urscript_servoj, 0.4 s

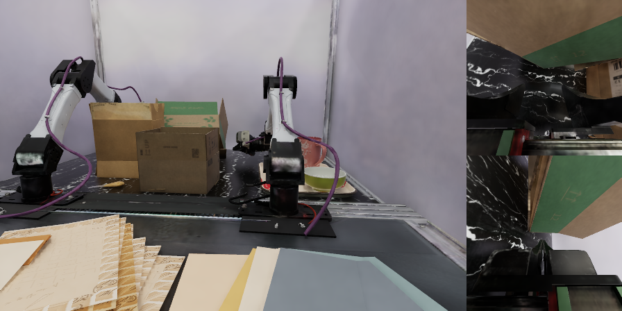R joints 2 139 84 26 -74 -97, 541 -135 52, 22 97 -13, 39 4 92, 0. L joints 7 134 106 -53 66 76, 483 227 73, 18 -90 -40, -97 -22 5, 86. Camera -557 -257 250, 97 12 -20, 12 -99 0
servoj([0.0286, 2.4318, 1.4580, 0.4526, -1.2900, -1.6850]) # right
rq_move(255) # right
servoj([0.1304, 2.3338, 1.8509, -0.9308, 1.1510, 1.3339]) # left
rq_move(4) # left

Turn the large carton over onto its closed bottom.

servoj([0.0204, 2.3427, 1.4860, 0.4701, -1.2887, -1.1809]) # right
servoj([0.1491, 2.2330, 1.7830, -0.9086, 1.1922, 1.2580]) # left
rq_move(3) # left
